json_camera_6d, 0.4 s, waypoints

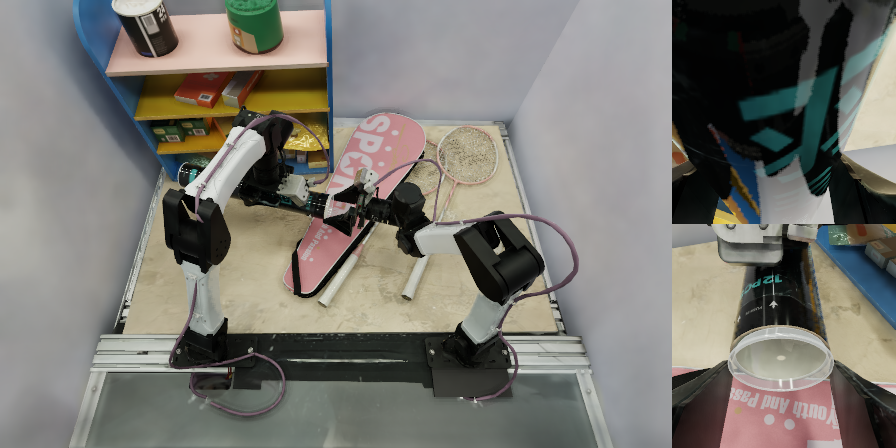R -11 -40 927, -96 -22 15, 27 -83 49, 66. L -207 -81 959, -9 48 87, -26 83 -49, 66. Camera 954, 0 -49 -87
{"right": {"position": [-0.011, -0.040, 0.927], "rotation": [-0.013, -0.507, -0.862, 0.266, -0.833, 0.486], "gripper": 0.066}, "left": {"position": [-0.207, -0.081, 0.959], "rotation": [0.962, 0.269, -0.046, -0.257, 0.834, -0.488], "gripper": 0.066}}

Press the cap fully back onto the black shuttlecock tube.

{"right": {"position": [-0.022, -0.043, 0.925], "rotation": [-0.006, -0.504, -0.863, 0.263, -0.834, 0.485], "gripper": 0.026}, "left": {"position": [-0.205, -0.081, 0.960], "rotation": [0.961, 0.272, -0.057, -0.265, 0.834, -0.484], "gripper": 0.025}}
